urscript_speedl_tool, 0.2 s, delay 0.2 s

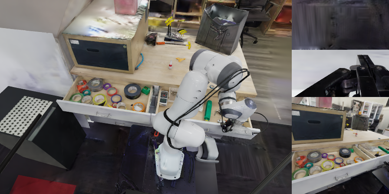R 569 1035 541, 1 100 4, -99 0 17, 0. Camera 973, 0 77 63, 100 0 0

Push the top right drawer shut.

speedl(in_tool([0.003, 0.002, -0.001, 0.00, 0.00, 0.00]), a=5)
rq_move(255)
